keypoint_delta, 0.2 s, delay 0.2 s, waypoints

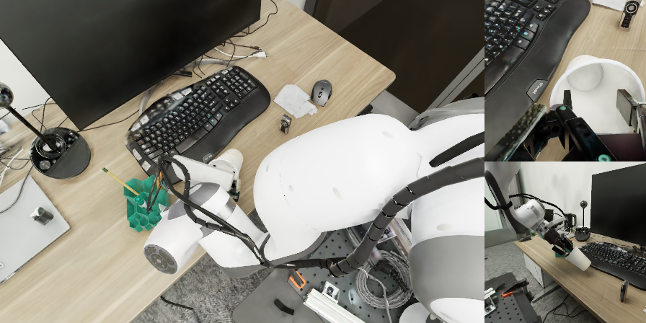R -41 756 345, 27 60 76, 95 -1 -32, 52. Camera 857, 1 89 45, 100 -1 0

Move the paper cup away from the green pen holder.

R500493503504495503495496506
